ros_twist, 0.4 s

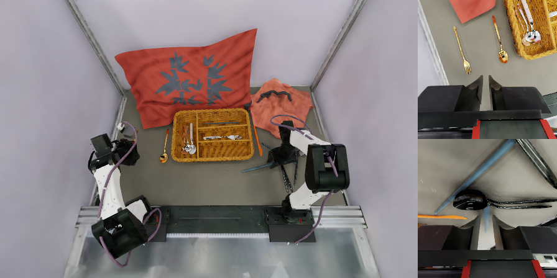R 239 -269 20, -1 0 -100, -97 -26 1, 29. L 236 355 137, 68 -19 -71, -26 -97 1, 15. Camera -165 -2 963, 50 4 -86, 0 -100 -4

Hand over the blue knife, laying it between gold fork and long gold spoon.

right_twist: {linear: {x: -0.001, y: -0.002, z: 0.001}, angular: {x: 0.00, y: 0.00, z: 0.00}}
right_gripper: {position: 0.030}
left_twist: {linear: {x: 0.000, y: 0.000, z: 0.000}, angular: {x: 0.00, y: 0.00, z: 0.00}}
left_gripper: {position: 0.015}
